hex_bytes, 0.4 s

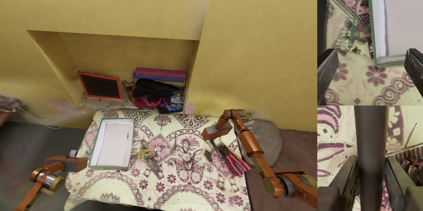R 340 893 429, 0 100 0, 96 0 29, 17. L -428 821 282, 1 86 51, 100 4 -8, 49. Base. Camera 995, 0 78 62, 100 0 0

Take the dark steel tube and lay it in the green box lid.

78A39766C7FD812BA3FFF816DC17346CC7FA98978E8018007FC
